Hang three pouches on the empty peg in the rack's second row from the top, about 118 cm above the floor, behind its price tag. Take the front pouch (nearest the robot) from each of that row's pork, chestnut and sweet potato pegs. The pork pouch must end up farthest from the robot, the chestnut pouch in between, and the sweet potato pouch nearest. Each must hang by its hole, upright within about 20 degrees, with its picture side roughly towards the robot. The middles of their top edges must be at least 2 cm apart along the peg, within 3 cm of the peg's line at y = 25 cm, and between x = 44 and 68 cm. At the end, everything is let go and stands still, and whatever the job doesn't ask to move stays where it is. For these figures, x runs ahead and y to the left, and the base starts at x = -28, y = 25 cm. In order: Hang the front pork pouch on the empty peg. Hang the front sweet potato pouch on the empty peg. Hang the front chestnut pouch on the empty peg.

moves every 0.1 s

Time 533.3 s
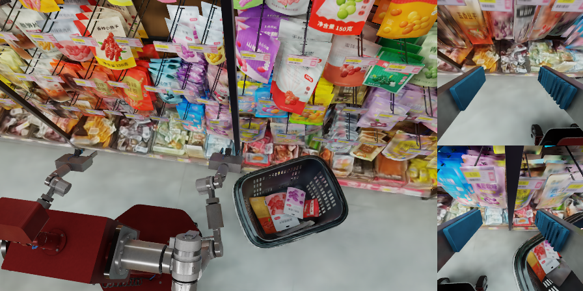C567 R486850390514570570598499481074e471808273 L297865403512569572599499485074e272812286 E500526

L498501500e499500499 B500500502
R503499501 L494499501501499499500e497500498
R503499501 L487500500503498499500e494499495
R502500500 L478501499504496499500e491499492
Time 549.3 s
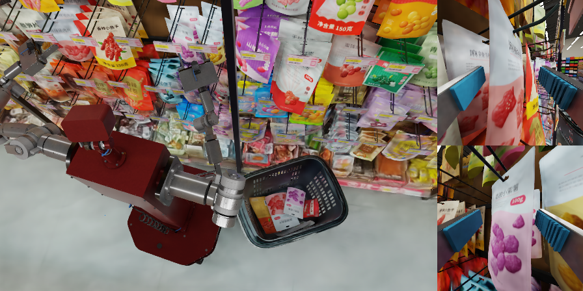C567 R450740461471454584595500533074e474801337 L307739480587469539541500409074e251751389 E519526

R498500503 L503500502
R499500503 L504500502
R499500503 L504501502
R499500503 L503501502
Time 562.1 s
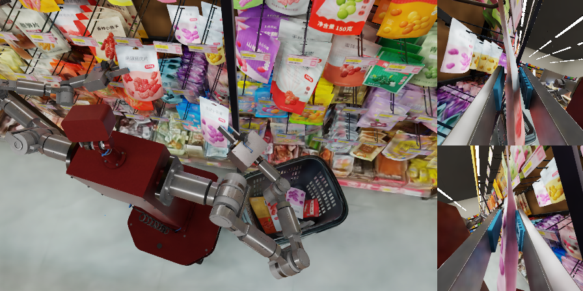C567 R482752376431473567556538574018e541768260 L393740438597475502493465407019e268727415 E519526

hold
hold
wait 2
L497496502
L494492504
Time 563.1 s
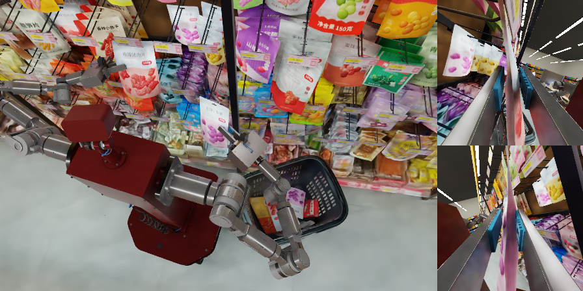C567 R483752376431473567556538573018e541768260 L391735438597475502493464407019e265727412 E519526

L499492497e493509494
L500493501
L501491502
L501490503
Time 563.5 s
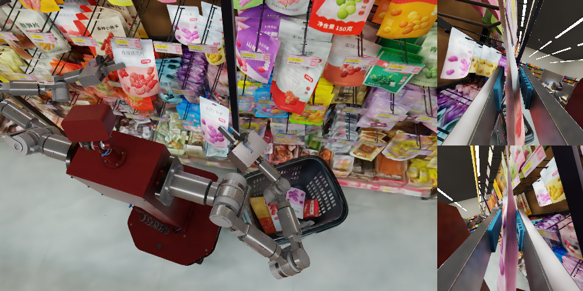C567 R483752376431473567556538574018e541768260 L392732438597475502493464407019e264728411 E519526

L500487503
L500494502
Le499505499
Le499506499
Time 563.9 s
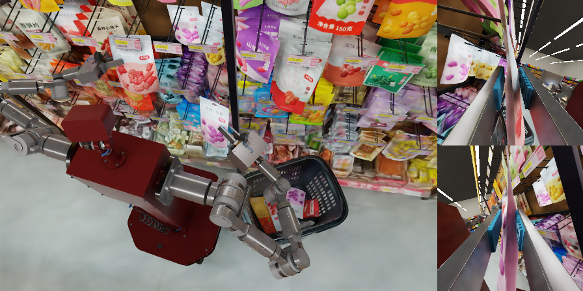C567 R483752376431473567556538574018e541768260 L392729439597475502492465407019e263728410 E519526

hold
hold
hold
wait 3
L500501502
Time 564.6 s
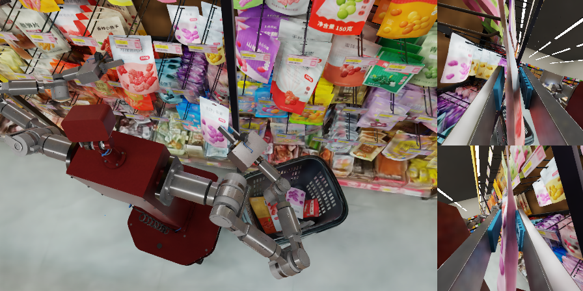C567 R483752376431473567556538574018e541768260 L392729439597475502493464407019e263728410 E519526

L501502504
L501502504
L501502504
L501502504
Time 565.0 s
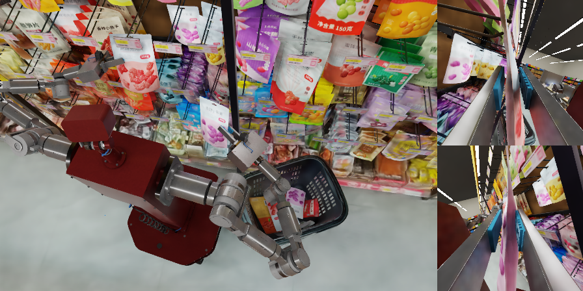C567 R483752376431473567556538574018e541768260 L392729441597475502493465407019e264728411 E519526

L501503503e501507501
L501503502e500508501
L500502502
L500502502
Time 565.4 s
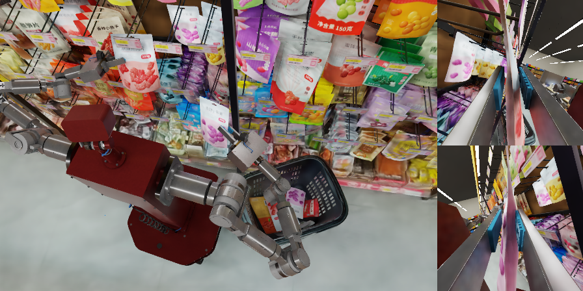C567 R483752376431473567556538574018e541768260 L392731442597475502493464407019e265729412 E519526

L501502502501499500490
L501503503
L500503503501499500490
L500503503e499508499
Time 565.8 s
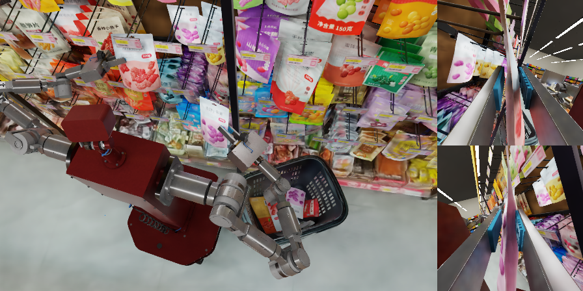C567 R483752376431473567556538574018e541768260 L392732443597475503494466406019e265730412 E519526

L501503503501499500490e499509499
L501503502502498500490
L500502501
hold
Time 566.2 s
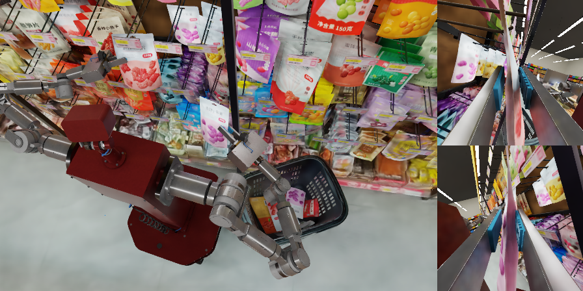C567 R483752376431473567556538574018e541768260 L393733444597475504496468405019e265732412 E519526

hold
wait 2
L502502503504495500490
L503505505509490501490
L503506505509490501490
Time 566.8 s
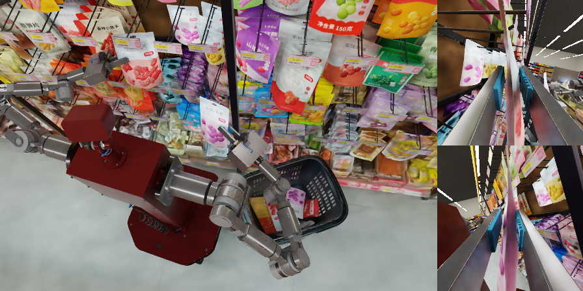C567 R483752376431473567556538574018e541768260 L393734446596475511505477403019e265734412 E519526

L503505506509490501490
L505505509508488501490
L505503512506487500490e502521500
L503502507502493499490
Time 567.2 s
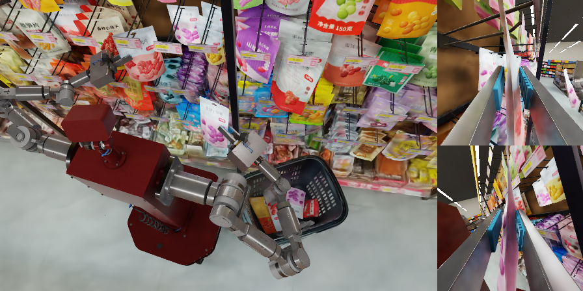C567 R483752376431473567556538574018e541768260 L395735450593474525523489403019e265739412 E519526

L504503507502493499490
L505504512505489500490
L504502508502493500490
L504502507502494500490
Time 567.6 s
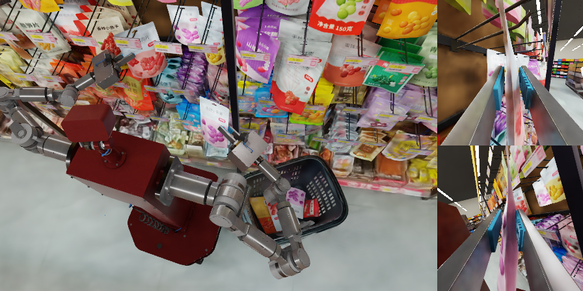C567 R483752376431473567556538574018e541768260 L397736454589472535535495406019e268743414 E519526

L504502511504491500490
L505503511503491499490
L503502506501496499490
L503501505501497500490
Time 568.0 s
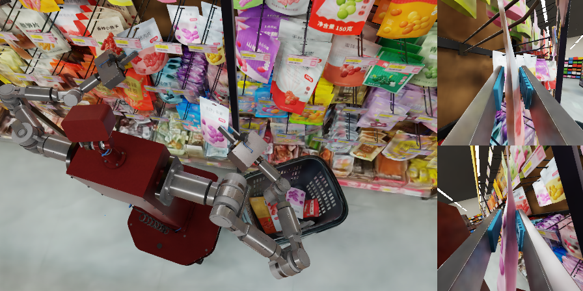C567 R483752376431473567556538574018e541768260 L398737457586470542543499410019e272744417 E519526

L503501508502495500490e507509504
L503502509501495499490e507512504
L503502508501496499490
L503501507502496500490
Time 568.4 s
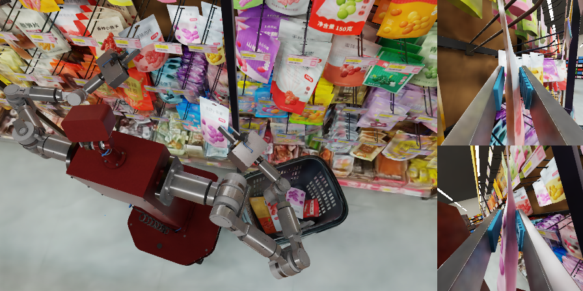C567 R483752376431473567556538574018e541768260 L400738460582468547550500413019e275747419 E519526

L503500506502496500490
L502501504
L502501503500498500490e502510500
L502501504501497500490e503512500
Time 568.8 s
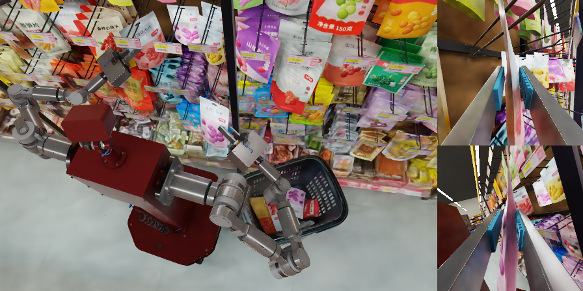C567 R483752376431473567556538574018e541768260 L400738463580467550554502416019e277749420 E519526

L501501504
L501501504501498499490
L502501504
L502500503501498500490
